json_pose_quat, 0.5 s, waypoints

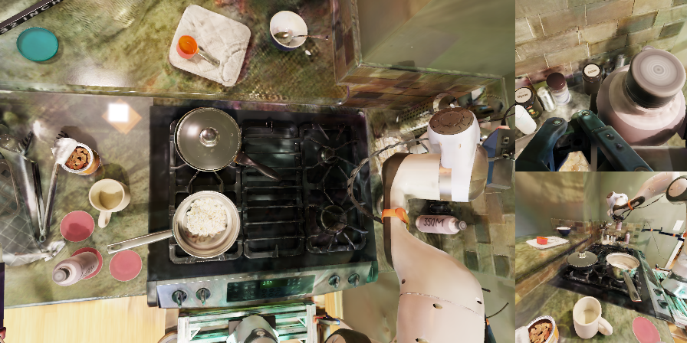R 513 -509 310, -26 -76 -60, -95 32 2, 65. Camera 444 216 929, 13 -23 -96, -1 -97 23
{"arm": {"position": [0.513, -0.509, 0.310], "rotation": [0.368, 0.525, -0.724, 0.255], "gripper": 0.065}}

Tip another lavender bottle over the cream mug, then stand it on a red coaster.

{"arm": {"position": [0.513, -0.510, 0.315], "rotation": [0.368, 0.527, -0.726, 0.246], "gripper": 0.025}}
